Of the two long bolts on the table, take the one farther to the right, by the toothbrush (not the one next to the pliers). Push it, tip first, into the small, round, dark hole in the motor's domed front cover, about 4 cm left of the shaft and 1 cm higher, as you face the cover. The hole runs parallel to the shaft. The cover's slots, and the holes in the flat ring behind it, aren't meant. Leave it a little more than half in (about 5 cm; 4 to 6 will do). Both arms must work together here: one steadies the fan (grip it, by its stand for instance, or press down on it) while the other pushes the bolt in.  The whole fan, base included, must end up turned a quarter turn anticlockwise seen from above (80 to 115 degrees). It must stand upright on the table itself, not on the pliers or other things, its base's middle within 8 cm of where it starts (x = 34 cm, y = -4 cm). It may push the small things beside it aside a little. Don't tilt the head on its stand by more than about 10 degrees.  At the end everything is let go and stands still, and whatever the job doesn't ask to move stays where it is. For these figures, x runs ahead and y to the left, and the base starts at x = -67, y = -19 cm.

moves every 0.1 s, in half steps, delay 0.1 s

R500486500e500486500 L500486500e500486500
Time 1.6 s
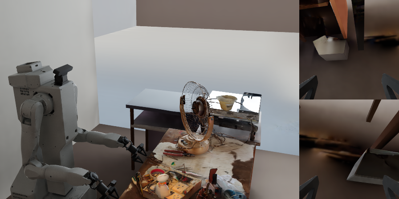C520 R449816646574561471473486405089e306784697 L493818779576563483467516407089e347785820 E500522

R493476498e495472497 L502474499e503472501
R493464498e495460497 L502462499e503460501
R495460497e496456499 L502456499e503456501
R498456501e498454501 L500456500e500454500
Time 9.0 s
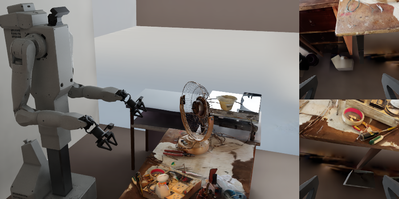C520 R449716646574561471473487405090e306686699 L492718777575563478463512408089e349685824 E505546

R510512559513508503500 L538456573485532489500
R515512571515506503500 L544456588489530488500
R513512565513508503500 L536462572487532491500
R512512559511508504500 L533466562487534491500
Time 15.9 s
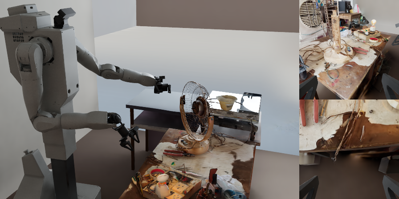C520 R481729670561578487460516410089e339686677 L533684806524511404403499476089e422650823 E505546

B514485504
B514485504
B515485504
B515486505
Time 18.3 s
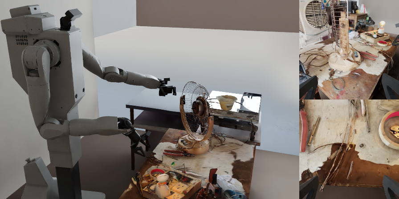C520 R499729653562578490465516408089e357686652 L543684791530511405405499470089e431650802 E505546

B514485505
B514486504
B514486504
B514486504
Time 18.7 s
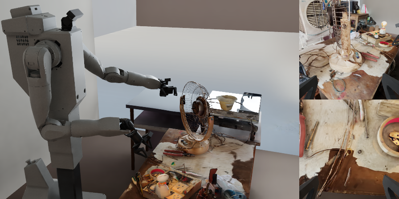C520 R502729651562578491466516407089e360686648 L545684789530511405405499469089e432650799 E505546

B514485505
B514485505
B514485505
B514485505
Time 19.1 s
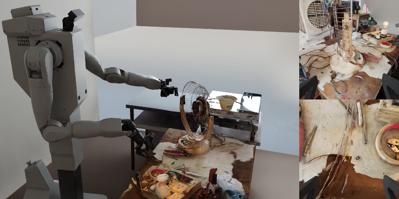C520 R505729648562578491467516407089e363686644 L547684787532511406405499468089e434650796 E505546

B514485504
B514486504
B514486504
B514486505
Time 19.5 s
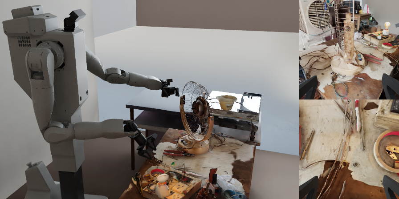C520 R508729645562578492468516407089e366686639 L548684784532511406405499467089e436650792 E505546

B514485505
B514485505
B514485504
B514485504
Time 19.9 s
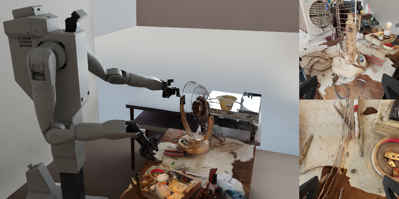C520 R511729643562578493469516406089e370686635 L550684782533511406406499466089e437650789 E505546

B514486504
B514486504
B514486505
B514485505
